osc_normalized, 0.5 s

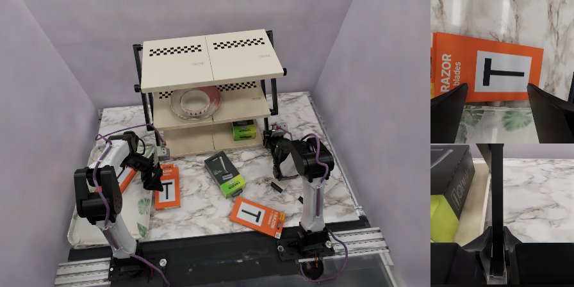R 507 -271 42, 100 6 -5, 6 -100 -1, 12. L 299 215 72, -14 -69 -71, -94 -13 31, 81. Camera -140 20 962, 55 -4 -83, -10 -99 -2

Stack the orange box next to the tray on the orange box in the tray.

[0.000, 0.000, 0.000, 0.000, 0.000, 0.000, 1.00, 0.011, -0.044, -0.008, 0.013, -0.001, -0.104, -0.97]
